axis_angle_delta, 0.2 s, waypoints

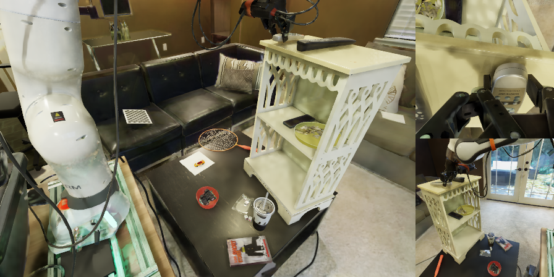R 757 101 764, 50 5 -86, -6 100 2, 42. Camera 83 -487 912, 41 70 -59, 86 -52 -2

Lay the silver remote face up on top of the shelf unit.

position: 1.4 -0.7 -0.5; rotation: -0.38 -0.71 -0.59 2.5; gripper: 0.2
